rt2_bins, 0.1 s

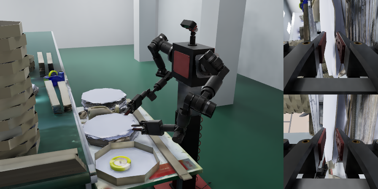R 423 -94 96, 74 64 -20, -14 -15 -98, 19. L 435 155 99, 58 -77 -25, -15 20 -97, 20. Camera 929 1682 921, -32 -88 -34, -94 34 0

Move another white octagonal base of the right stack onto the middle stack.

0 122 124 126 128 128 128 196 125 134 128 128 128 128 195
